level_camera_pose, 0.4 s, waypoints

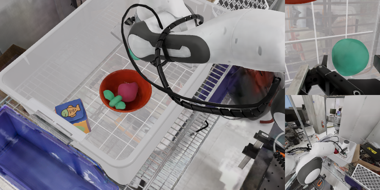R -18 799 730, -20 95 25, -78 -31 55, 83. Camera 840, 0 83 56, 100 0 0
R496700433480595525422469555083

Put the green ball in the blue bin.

R495702433479595525424469556078
